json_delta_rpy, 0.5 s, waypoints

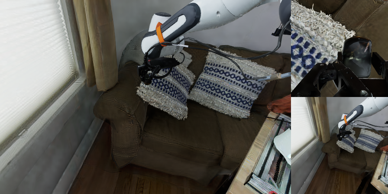R 687 158 506, 22 -3 -98, 29 96 3, 51. Camera 166 685 932, 56 -57 -60, -68 -73 6

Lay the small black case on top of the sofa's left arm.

{"arm": {"position": {"x": 42.2, "y": 47.1, "z": 5.2}, "rotation": {"roll": -2.2, "pitch": -0.1, "yaw": -0.3}, "grip": 0.12}}
